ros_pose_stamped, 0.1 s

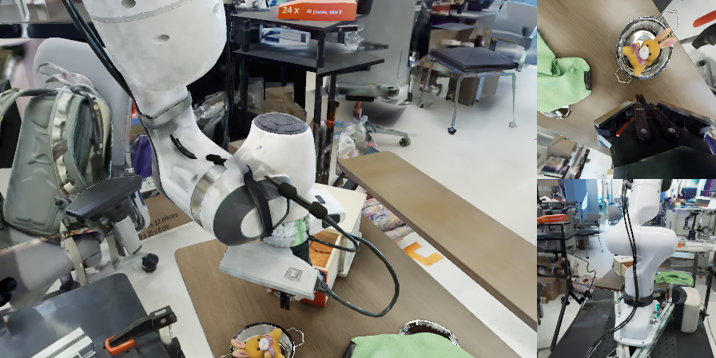R 540 87 48, 9 6 -99, -60 80 0, 1. Camera 239 -358 601, 44 74 -50, 86 -51 0
pose: {position: {x: 0.5405, y: 0.0872, z: 0.0477}, orientation: {x: -0.317, y: 0.947, z: 0.016, w: 0.051}}
gripper: {position: 0.0009}

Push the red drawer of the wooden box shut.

pose: {position: {x: 0.5558, y: 0.1003, z: 0.0476}, orientation: {x: -0.316, y: 0.947, z: 0.015, w: 0.049}}
gripper: {position: 0.0005}
